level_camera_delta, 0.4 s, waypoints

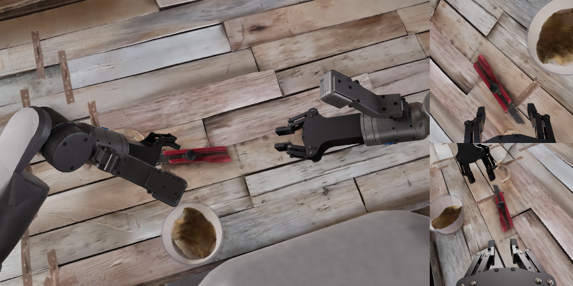R 119 655 215, -84 54 4, 11 10 99, 23. L -92 710 187, 45 89 10, -46 33 -82, 64. Camera 814, 0 95 30, 100 0 0

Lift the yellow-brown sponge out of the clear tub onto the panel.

R397531454497470507499 L534505428506566534499
